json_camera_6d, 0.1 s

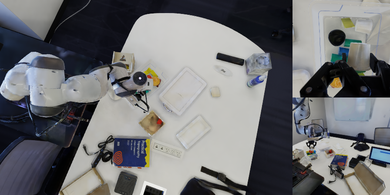R -66 -58 1301, -10 10 99, -68 -74 0, 46. Camera 1423, 0 -19 -98
{"arm": {"position": [-0.066, -0.058, 1.301], "rotation": [-0.730, 0.668, -0.143, -0.676, -0.737, 0.004], "gripper": 0.046}}

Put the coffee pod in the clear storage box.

{"arm": {"position": [-0.068, -0.080, 1.319], "rotation": [-0.742, 0.658, -0.125, -0.669, -0.738, 0.089], "gripper": 0.007}}
